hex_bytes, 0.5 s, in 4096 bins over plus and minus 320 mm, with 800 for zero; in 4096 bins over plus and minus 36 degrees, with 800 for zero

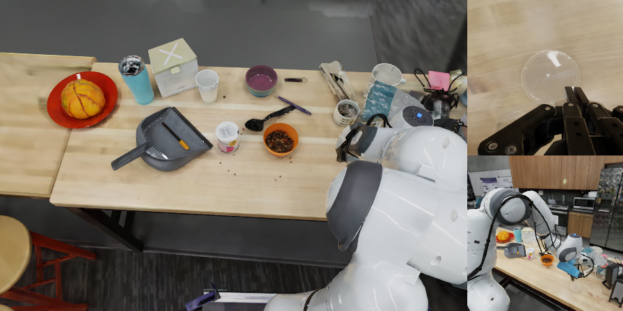R 412 967 415, 3 100 2, -96 3 28, 7. Camera 1027, -1 90 45, 100 1 0

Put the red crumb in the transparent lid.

7EA7D48B17FD7FBA57FFF
